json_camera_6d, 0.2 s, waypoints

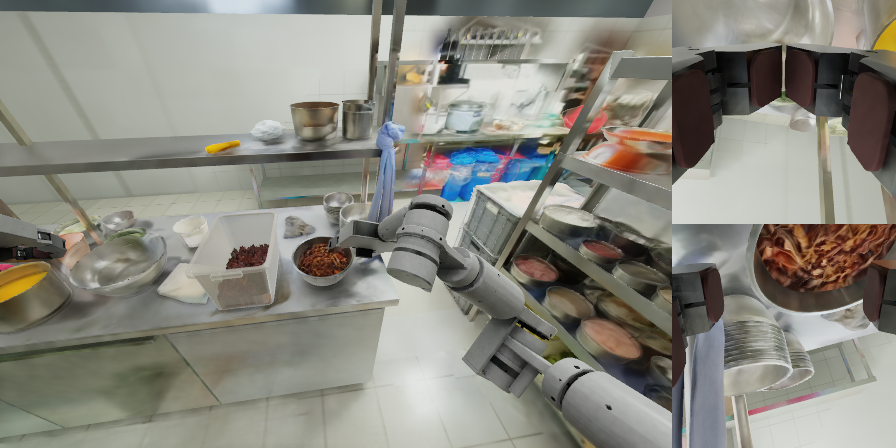R 43 88 781, -24 25 94, -96 -19 -20, 101. L -804 84 653, -26 28 93, -92 23 -33, 15. Base. Camera 693, -1 -82 -58
{"right": {"position": [0.043, 0.088, 0.781], "rotation": [-0.133, 0.950, -0.284, -0.960, -0.194, -0.199], "gripper": 0.101}, "left": {"position": [-0.804, 0.084, 0.653], "rotation": [0.303, 0.933, -0.193, -0.917, 0.231, -0.327], "gripper": 0.015}, "base": [0.000, 0.000, 0.000]}

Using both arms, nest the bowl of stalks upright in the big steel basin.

{"right": {"position": [0.043, 0.088, 0.781], "rotation": [-0.132, 0.950, -0.284, -0.961, -0.193, -0.199], "gripper": 0.101}, "left": {"position": [-0.804, 0.084, 0.653], "rotation": [0.304, 0.933, -0.192, -0.916, 0.231, -0.327], "gripper": 0.014}, "base": [0.000, 0.001, 0.007]}
